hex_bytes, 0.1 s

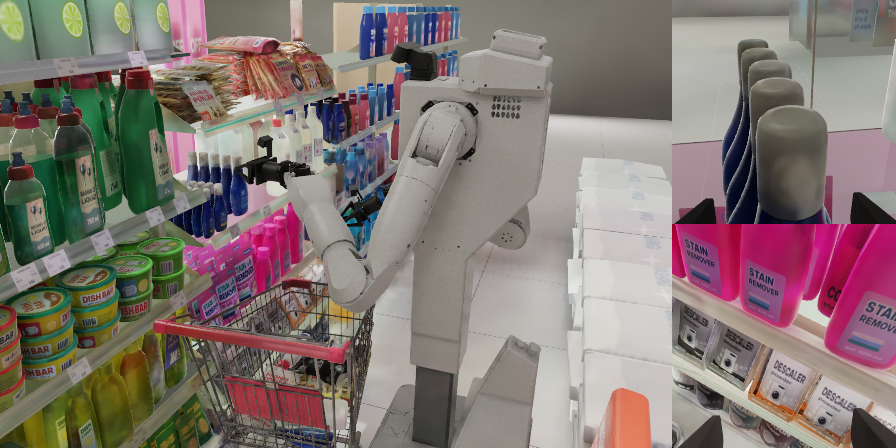R 26 733 2043, -87 49 -5, -12 -12 98, 51. L -283 459 1769, -85 1 52, 52 0 85, 54. Camera 301, 0 34 94, 100 0 0

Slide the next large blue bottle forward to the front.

8008008008008008006B57FF80182780080080061F
